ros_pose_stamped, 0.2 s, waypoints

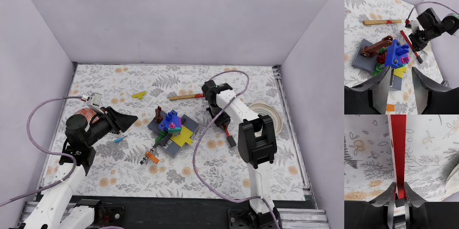R 390 -218 31, 3 -29 -96, 35 -89 28, 12. L 328 172 234, 76 -63 -18, -35 -62 71, 34. Camera -5 10 909, 46 2 -89, 2 -100 0
right_pose: {position: {x: 0.3901, y: -0.2176, z: 0.0306}, orientation: {x: 0.973, y: 0.177, z: -0.012, w: 0.146}}
right_gripper: {position: 0.0119}
left_pose: {position: {x: 0.3278, y: 0.1718, z: 0.2342}, orientation: {x: 0.767, y: 0.041, z: 0.470, w: 0.435}}
left_gripper: {position: 0.0336}

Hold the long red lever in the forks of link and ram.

right_pose: {position: {x: 0.3860, y: -0.2137, z: 0.0246}, orientation: {x: 0.973, y: 0.177, z: -0.012, w: 0.149}}
right_gripper: {position: 0.0000}
left_pose: {position: {x: 0.3283, y: 0.1712, z: 0.2341}, orientation: {x: 0.770, y: 0.040, z: 0.469, w: 0.431}}
left_gripper: {position: 0.0344}
